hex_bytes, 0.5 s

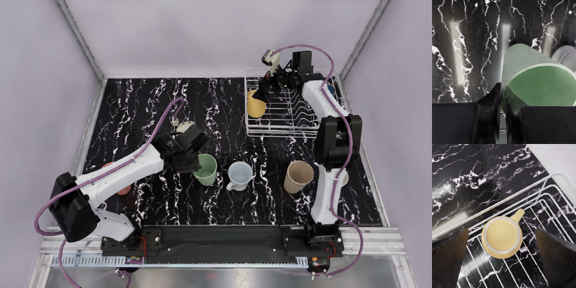R 166 781 709, -75 46 47, 52 -2 86, 87. L -86 813 385, 8 89 45, 99 -12 6, 5. Camera 952, -1 86 50, 100 1 0

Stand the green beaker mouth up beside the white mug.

7F87FD8027FF80B7F40007FB8097FD800800800FFF
